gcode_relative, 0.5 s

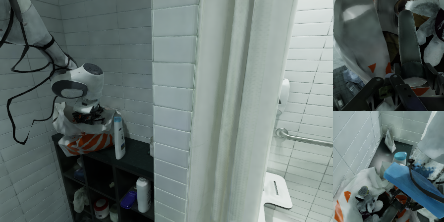R 599 125 170, 32 46 -83, 83 -56 1, 37. Camera -66 -422 502, 93 19 -33, 20 -98 1

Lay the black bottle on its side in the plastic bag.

G91 G1 X0.0 Y-0.2 Z-7.5 A0.0 B0.0 C0.0 S0.0
